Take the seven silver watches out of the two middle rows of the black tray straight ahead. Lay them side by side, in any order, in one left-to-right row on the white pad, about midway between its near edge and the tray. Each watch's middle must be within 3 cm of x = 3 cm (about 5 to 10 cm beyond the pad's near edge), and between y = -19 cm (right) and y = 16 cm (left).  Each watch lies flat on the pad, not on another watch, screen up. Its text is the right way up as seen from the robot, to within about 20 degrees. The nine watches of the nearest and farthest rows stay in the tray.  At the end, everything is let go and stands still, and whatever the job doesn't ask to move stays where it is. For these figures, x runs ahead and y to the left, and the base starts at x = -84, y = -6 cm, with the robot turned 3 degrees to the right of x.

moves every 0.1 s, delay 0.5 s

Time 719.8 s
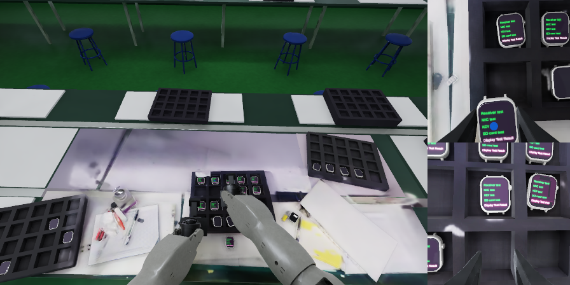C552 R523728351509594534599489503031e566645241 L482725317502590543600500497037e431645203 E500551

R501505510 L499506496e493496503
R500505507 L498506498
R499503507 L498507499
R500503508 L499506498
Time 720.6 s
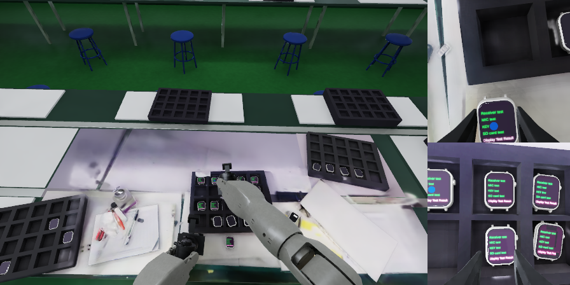C552 R521731363510593535599487504031e562639256 L481732307504590544599500489037e423642199 E500551

R503498503
R503499501
R503499501
R503499501
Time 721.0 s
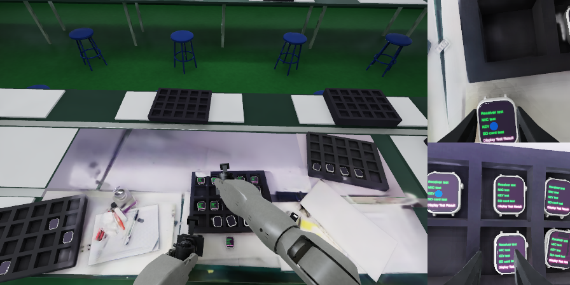C552 R519733365510593535599487505031e561637259 L480734306504590543599501489037e423642199 E500551

R503499501
R502499501
hold
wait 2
R505502498 L499506500
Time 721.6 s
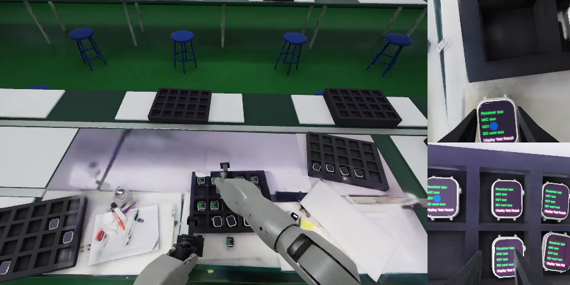C552 R519733366510593535599487505031e561636260 L480734306504590544599501489037e423642199 E500551

R509505496500499499500 L499513499
R508509496 L498513499
R505511498 L500508499
R501511497500500499511 L502502500500500500514
R498509498500500500511 L503500501500500499508
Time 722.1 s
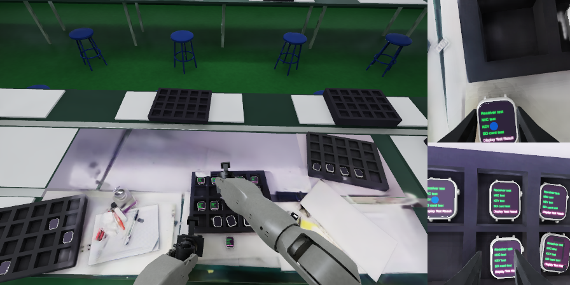C552 R520732366510593536599487505031e561636260 L480735306505590544599500489037e423642199 E500551

R497506498500500501508 L503498501500500499505
R499504497 L501496500
R500504495499499500508e504498503 L501490499
R500505495499499500508e505497504 L500486499
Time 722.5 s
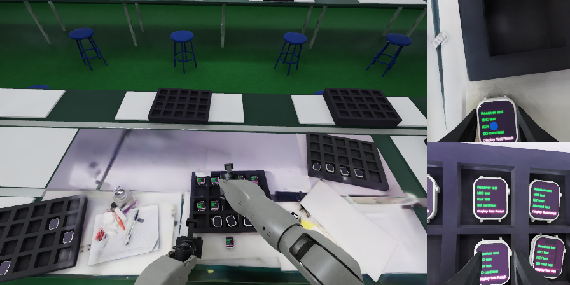C552 R524736366512593536599485504034e562636260 L479739305503590544599502489039e423642200 E500551

R502504497499500500505 L501485500
R504502499 L498490498
R505503498 L497492496
R505503498 L497495496
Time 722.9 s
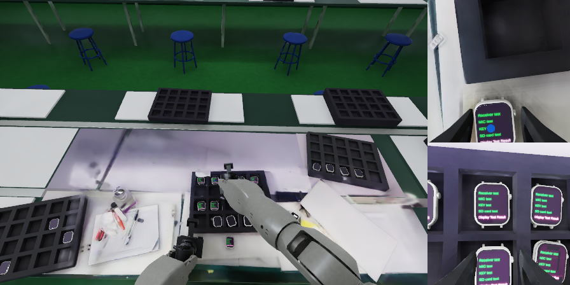C552 R523736367511592537599486505044e561635262 L480738306504590544599501489045e424642200 E500551

R506504498499500499492 L498498497
R506506497499500499492 L499499498
R505505498499500499494 L498500498
R501502499 L498500498
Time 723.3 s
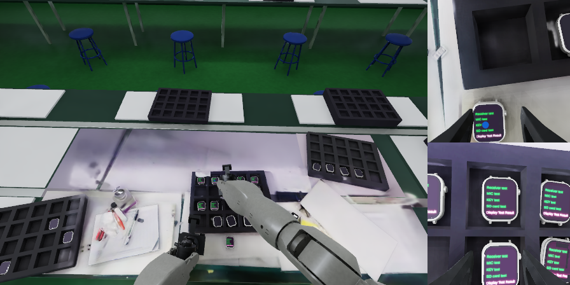C552 R522737366510593536599487506047e562635262 L481733307505589545599500488045e423642199 E500551

R499500498 L498500498
R497498498 L498500499
R498498498
R498498499
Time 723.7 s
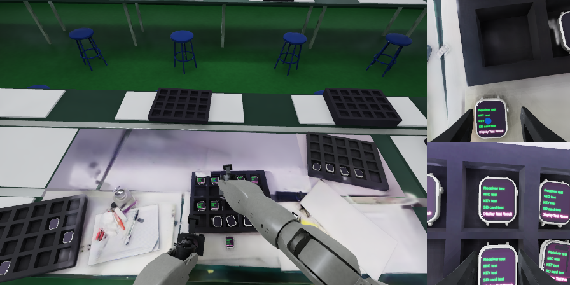C552 R522738366509593536599488505039e561635263 L481732307505589545599500488045e423642199 E500551

R498499498
R498499498
R498499498
R498499498
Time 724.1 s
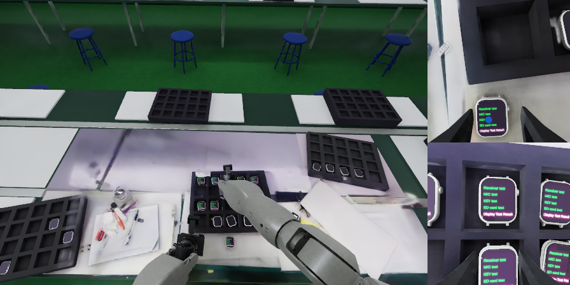C552 R522738366510593536599487505039e561635263 L480732306505590544599500489045e422642199 E500551

R499500498
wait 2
R498500499500500502500
R498501500500500504500
R499501500500500506500
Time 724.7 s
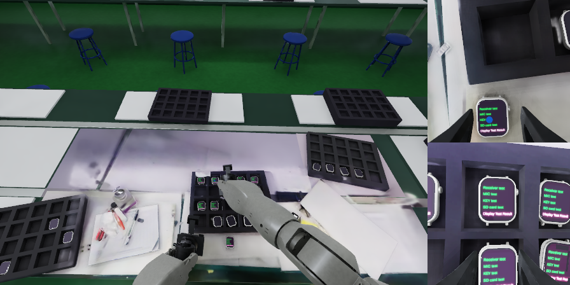C552 R522738366511593536599487505039e561635263 L480732306505590544599500489045e422642199 E500551

R499501500500500508500
R500502499500501506487
R501502498500501503487
R500500499500500501490
R499499500500500501490
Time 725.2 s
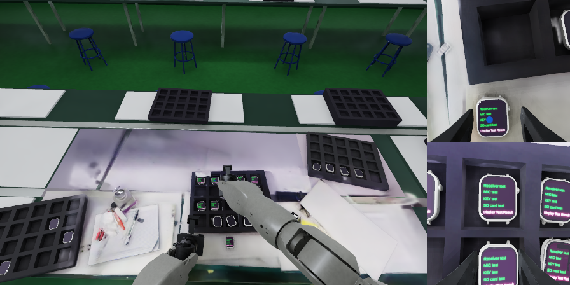C552 R522738366508593536599489506039e562635262 L480732306505590544599500489045e422642199 E500551

R500499500500500501490
hold
hold
hold
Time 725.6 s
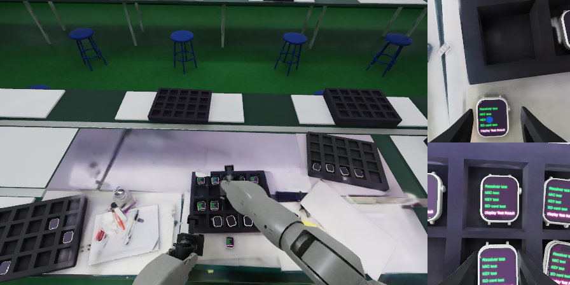C552 R522739366504593536600494505037e564636262 L480732306505590544599500489045e422642199 E500551

hold
hold
R499492500 L500499500500500500490
R499486500 L500499500500500500490
R501475501 L501499499500500500495
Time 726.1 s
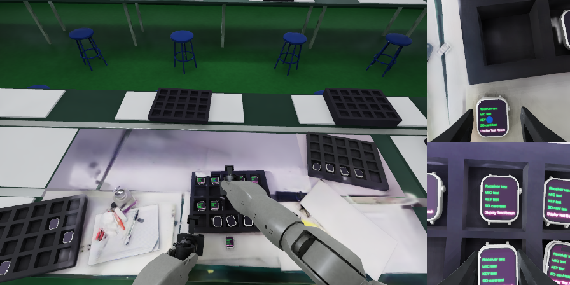C552 R522739366503593536600495506037e565636261 L480732306505590544599500489043e422642199 E500551

R502465504
R503468492
R504477476502501499490
R504491475
R504502467500501500490e520508475 L502494506500499500500
R506500466501501500490e522508472 L503489512500498501500
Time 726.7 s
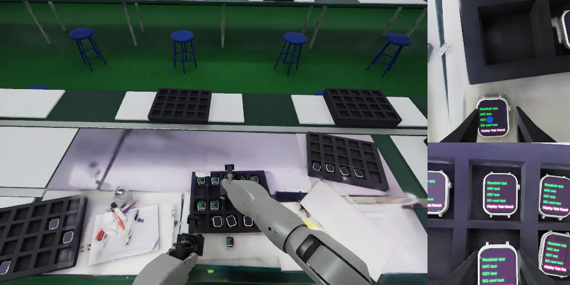C552 R522732365503594535600495505037e568638258 L480732306505590544599501489035e422642199 E500551

R508494470503501499490 L504486516
R508497468504502499490 L505488525500497500500
R506499464503502499490 L504490535500496500500
R506500463503502499490 L502491540501496500500e512505529
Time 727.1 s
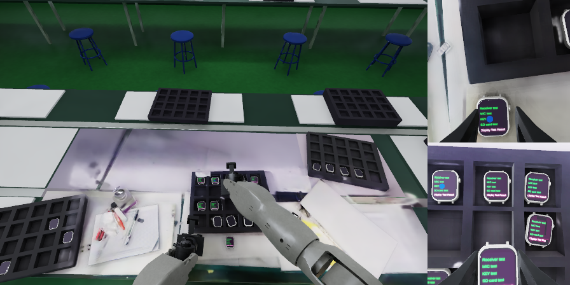C552 R523726356503593535600495503037e576642248 L480732306504590544599501489035e423642199 E500551

R507500464503502499490 L507494539501496500500e515505531
R508498465503502500490 L512496538501496501500
R507498466503501500490 L514498535500496501500
R508499465503502499490e504503459 L527497530500497499500
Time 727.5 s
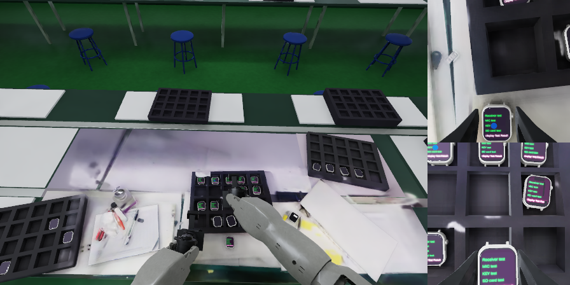C552 R525725343504592539600495501037e583645237 L479729313501590543600503493035e425643203 E500551

R508499464503502498490e499503456 L532496528500496500500
R505500462502502499490 L532496526500496500500
R498505463501501501490 L533498523500497500500
R501508471502501500490 L529499521500497500500
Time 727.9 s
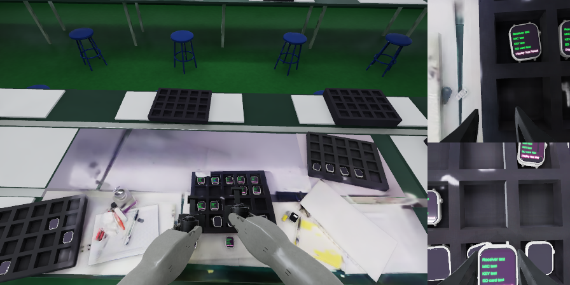C552 R526725329504591542600496498037e587647223 L480729327496590543600505499035e433645213 E500551

R506508479e492499471 L523500518
R507505486502501499490e487500473 L520499515500498500500
R502503488 L515498512
R492506487 L511500510
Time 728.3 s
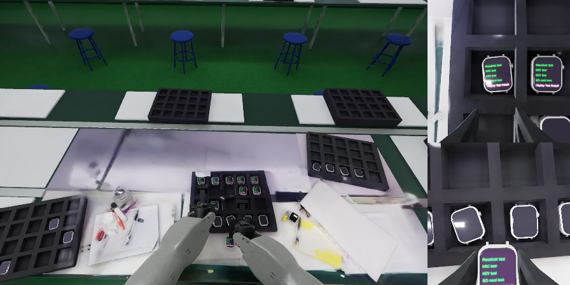C552 R528727313506589545600496495037e589648207 L492728337493591542600505504035e445647223 E500551

R495505495 L510501509e515499505
R499505500e485500491 L508502507e514499504
R500504502e482501490 L509502505
R498504499 L509502505
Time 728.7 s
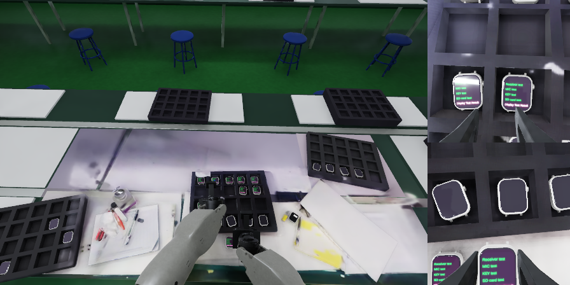C552 R533730309508588547600494494037e588648200 L498729341492591541600506507035e453648228 E500551

R494507493 L507502505
R498506496 L507500507
Re491500496 L506498506
R499498503e491500496 L505498503
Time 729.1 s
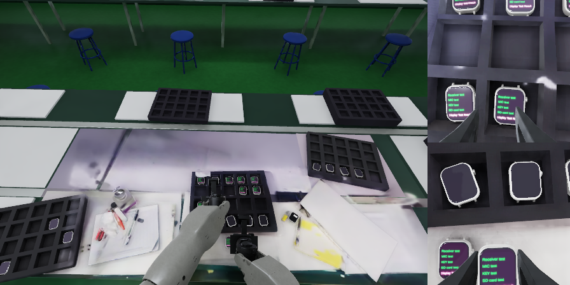C552 R532731308508587548600495494037e586648197 L500731344491591541600506507035e457647230 E500551

R498497502 L503498501
R498498502 L503499501
R499498502 L503499501
R499498502 L502499501
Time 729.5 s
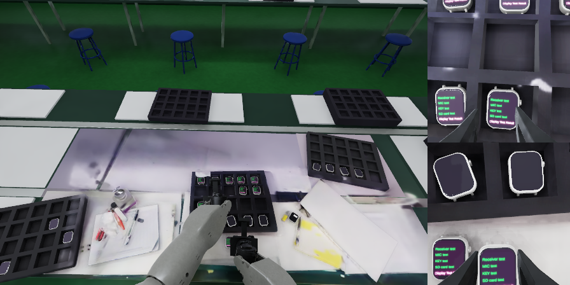C552 R531734306507588547600495494037e583648195 L501731345492591541600506507035e458647232 E500551

R499497501 L502498501
R500498501 L501498501
hold
hold
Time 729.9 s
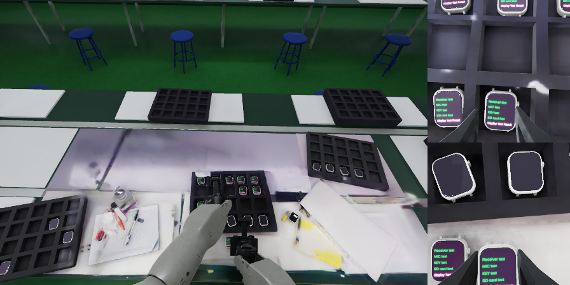C552 R531734306507588547600495494037e582648194 L502731345492591541600506507035e459647232 E500551

hold
R501505501 L502500501
R502511503 L503501501500499499500
R502512501 L503503500
R501507503e491500499 L502505499
R499502502501501500514e489500496 L499505499500500500509
R497500500501501501508 L497503500500500501509
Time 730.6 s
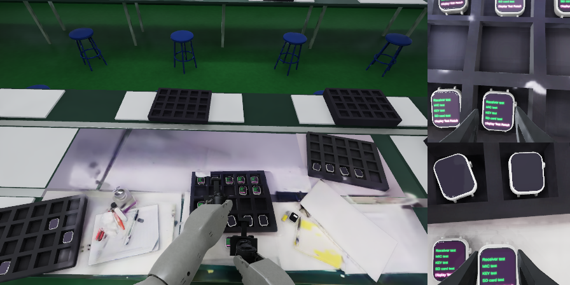C552 R531736306507588547600495494037e581648195 L503731346492591541600506507035e459647232 E500551

R499499497500500500505 L494502500500500500506
R500498496 L491502500
R501489498 L492503500e501500497
R501483498e494498489 L494504499e504500497
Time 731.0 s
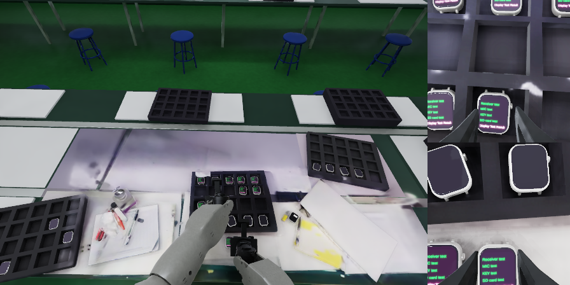C552 R532738308507588548600495494038e580649195 L503733346492591541600505508038e460647233 E500551

R500481499e493498488 L496505498
R501490498 L500505496
R497496497 L502506495
R498499497 L501508495
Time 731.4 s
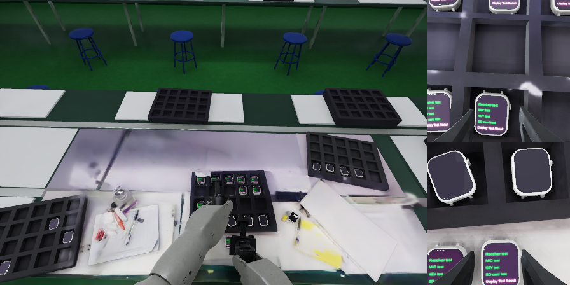C552 R531736307507588548600495494045e578649194 L502733347493590543600504507043e460647233 E500551

R499500498 L501511495
R500500498e492499495 L502514495
R500500500 L500500500500500500500 B500500500
R500500500 L500500500
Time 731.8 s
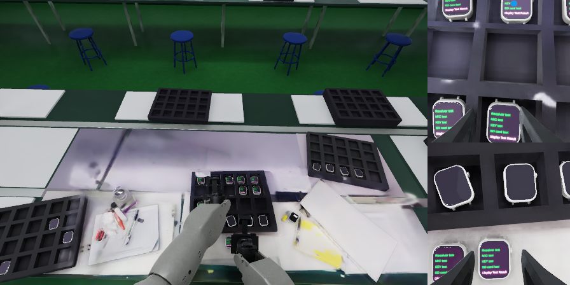C552 R532732307508587548600494494045e577648191 L500733348491590543600506508043e461647233 E500551

L501501496
R502499502 L498502495
L498500496
Re505500502 L499500498
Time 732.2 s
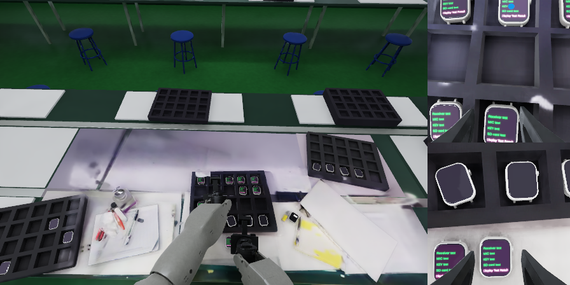C552 R532732307508587548600494493045e576648191 L502732350491589545600506508043e461647233 E500551

Re505500502 L499500498
L498500499
R502499501 L498500499
hold
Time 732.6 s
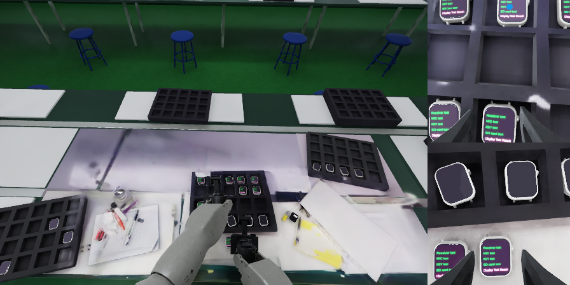C552 R532732307508587548600494494045e575648190 L502733349491589544600506508043e461647233 E500551

hold
R501498501 L503498497498501499500
L505496495497501498500
L505496495
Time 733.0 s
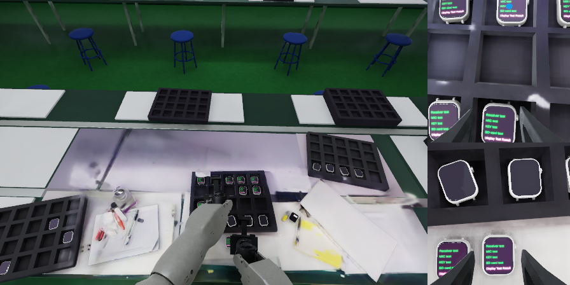C552 R532732307507588547600495494045e576648191 L502733348491589544600506508043e461647233 E500551

L503500495
L502503493
L501503494
L500505496
L500506499
L500504501
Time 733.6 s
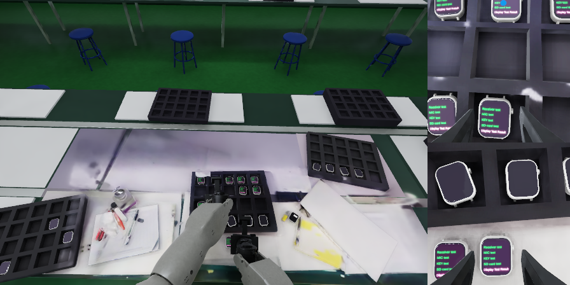C552 R532732307508588547600495494045e576648191 L503732347493590542600505507043e461647232 E500551

L500502500
hold
L501499501
L502499501
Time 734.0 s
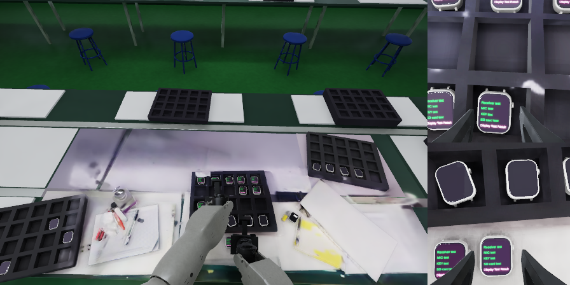C552 R532732307508588547600495494045e576648191 L503734345493591541600505507043e461647231 E500551

L502499501
L501498501
L501498501
hold
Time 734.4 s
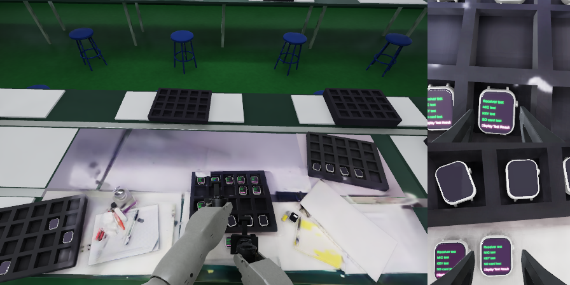C552 R532732307508588547600495494045e576648191 L503735344492591541600505507043e461647231 E500551

hold
L501502501
L500504502
L500505502
L500505502
L500505501
L501504500
L501502500
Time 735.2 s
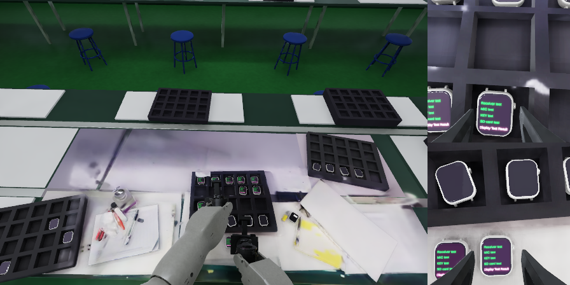C552 R532732307508588547600495494045e576648191 L503736345493591541600504507043e462647232 E500551

hold
hold
hold
hold
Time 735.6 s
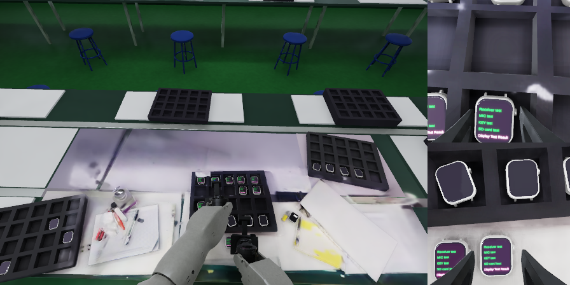C552 R532732307508588547600495494045e576648191 L503738346493591541600505507043e462647233 E500551

R500500500500500500485 L500500499500500500483
R500500500500500500485 L500500500500500500483
R500499500501500500493 L500499500500500500490
L500498500500500500490
R503492508499500501500 L500492500500500500490
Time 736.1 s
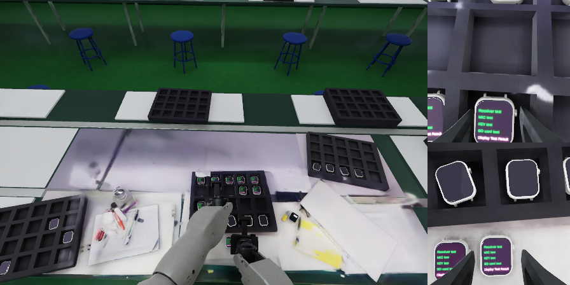C552 R532732307508588547600495494045e576648191 L503738346493591541600505507043e463647234 E500551

R507485516498501502500e494500505 L500486500
R513485528499502503500e495501513 L500479501
R518487536500503503500 L498476502
R515490536499502504500 L497476501
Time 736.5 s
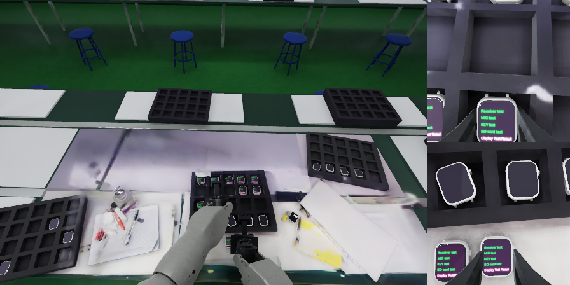C552 R532732307507588547600495494029e576648191 L503738346493591541600505507037e463647233 E500551

R516494535499502504500 L494483488
R519498534498503504500 L490489477499501500490
R519499534498503504500 L487495467
R514498537499502504500e511499535 L485500462498502501490e487504463
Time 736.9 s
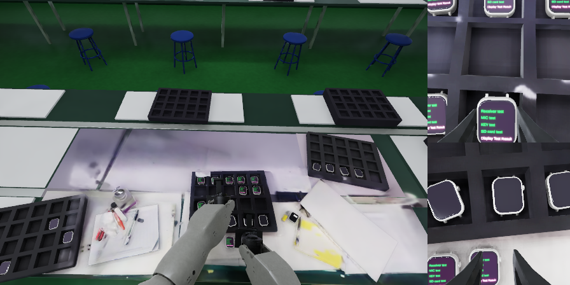C552 R538727317506589545600498492029e576649196 L506729347493590542600504506037e462647231 E500551

R508497538499502503500e510498539 L484502461e486503461
R509497540499502502500 L486501459499502501490
R508497528 L491501473
R499497526499502502500 L489501473499502501490
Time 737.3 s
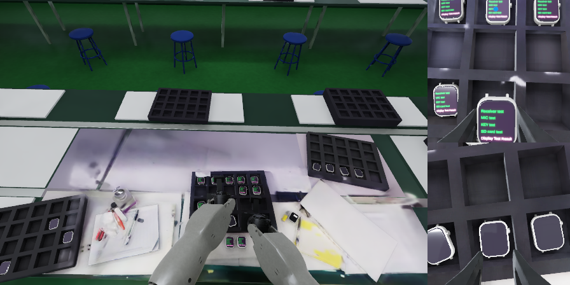C552 R544727328502590543599503488029e577649206 L505724341495590542600503505037e459648225 E500551

R491500528498502504500e496495532 L488500469
R485501533498502505500e495493540 L487497464500502501490
R493494529 L488502472
R497495530500502502500 L488510473499502502490
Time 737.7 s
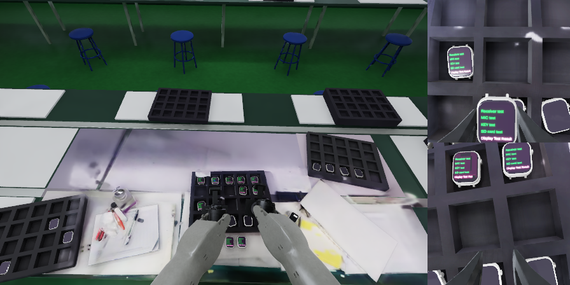C552 R548727342501591541599505485029e578649219 L500725327495591541600504503037e454649212 E500551

R494500529499502503500 L490511475
R492506525498501502500 L490508478500502501490e491496481
R490501523500501503500e497491528 L490507481e494496483
R493499518e501492521 L493507483
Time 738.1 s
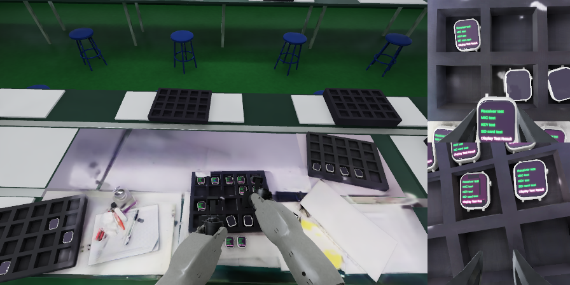C552 R544728351497592538598510484029e576647230 L498725317496591541600504500037e449649203 E500551

R497501514 L495508490
R502505510 L495508496
R502508506 L495507499
R499505505 L495506499
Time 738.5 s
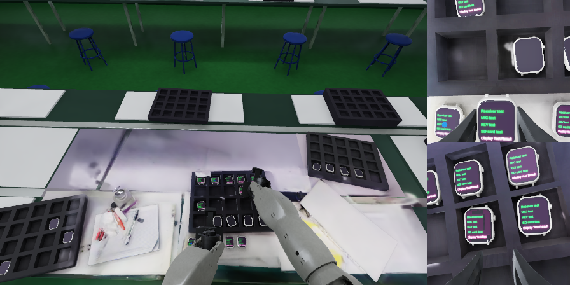C552 R542730359495593537597512481029e574645240 L495728309496591541600505498037e446648197 E500551

R498505505 L496506499
R497503506e501495511 L496507499
R497503507e501494512 L496507499
R499501505 L496504500
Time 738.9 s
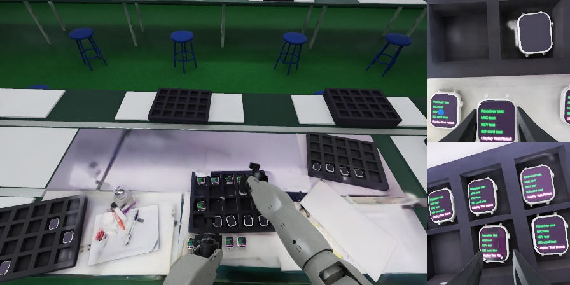C552 R542730364494593538597514481029e574643246 L495732305496592540600505498037e445648195 E500551

R502500503 L496500500
R502499501 L497498501
L497499501
L497499501
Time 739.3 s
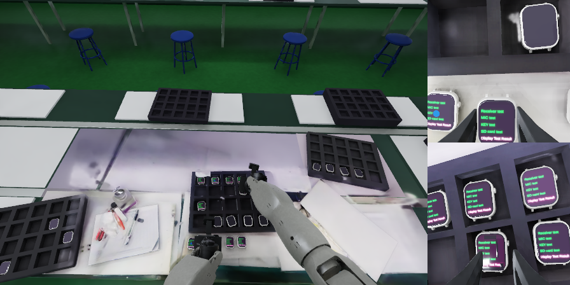C552 R539733365494593537597514482029e573642249 L495735304496592540600505498037e445648195 E500551

L497499501
L497499501
L498499501
L499499501
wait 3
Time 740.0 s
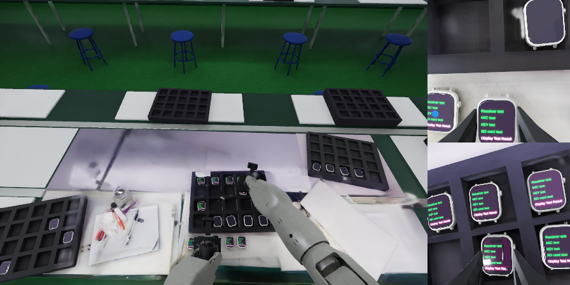C552 R540733366494592538597514482029e573642250 L494736304496592540600506498037e445648195 E500551

hold
R498503499499500500500 L497505500
R497506499498501501500 L494510501
R497508499 L494511500
R495506501 L496508499
R494506502500499500511 L500504499500501500514
R495506501500499500511 L502501500500501500509
R496504501500500500507 L502498500500501499506
